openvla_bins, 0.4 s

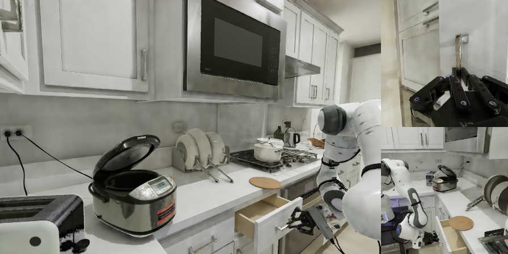R 518 508 958, -65 57 51, -36 -81 46, 14. Camera 431, 1 -100 -8

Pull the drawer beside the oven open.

151 131 96 128 128 128 0
